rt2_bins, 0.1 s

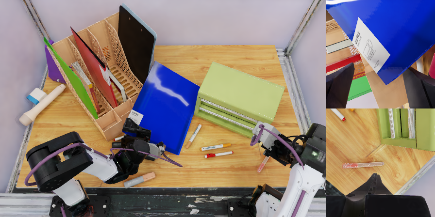R 174 -342 156, 61 28 -74, 75 -52 41, 0. L 281 150 70, 93 -6 -36, -35 15 -92, 72. Camera -167 7 972, 51 1 -86, 2 -100 -1

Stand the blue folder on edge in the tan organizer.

0 128 128 128 128 128 128 255 130 128 128 128 128 128 52
